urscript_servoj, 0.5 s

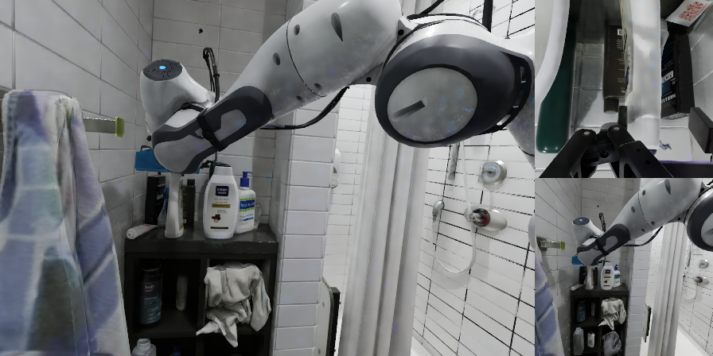R joints 67 45 -47 -76 -14 145 63, 761 407 198, 77 -19 -61, 25 97 1, 60. Camera -21 526 269, 87 -48 -9, -48 -87 8
servoj([1.1695, 0.7818, -0.8256, -1.3191, -0.2497, 2.5221, 1.0976])
rq_move(82)

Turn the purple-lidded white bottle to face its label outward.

servoj([0.9576, 0.4865, -0.5414, -1.5827, -0.1837, 2.7934, 0.5634])
rq_move(18)
